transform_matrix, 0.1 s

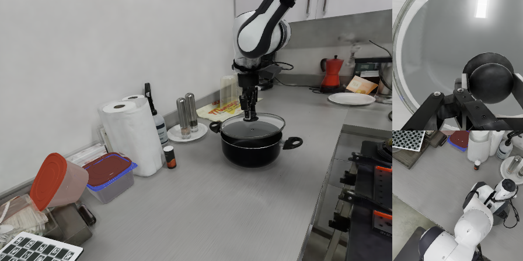R 545 -53 185, -8 1 -100, -10 99 2, 47. Camera 238 591 484, 61 -65 -44, -76 -64 -11
matrix: -0.991 -0.104 -0.082 0.545 -0.106 0.994 0.015 -0.053 0.080 0.023 -0.997 0.185; gripper: 0.047

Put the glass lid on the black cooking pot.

matrix: -0.992 -0.105 -0.068 0.547 -0.106 0.994 0.014 -0.054 0.066 0.021 -0.998 0.164; gripper: 0.007
